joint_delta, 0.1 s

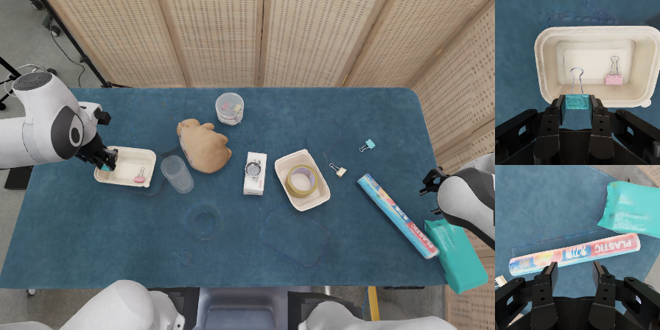R joints 23 -22 -61 -151 -29 136 6, 337 -485 170, 0 -1 -100, -90 -44 1, 43. L joints 50 7 -27 -140 11 138 -28, 412 433 111, -15 2 -99, -6 -100 -1, 28. Camera 139 -8 856, 37 2 -93, 5 -100 0

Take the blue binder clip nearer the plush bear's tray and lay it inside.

R476475508492485485486540 L499546510521532502483472
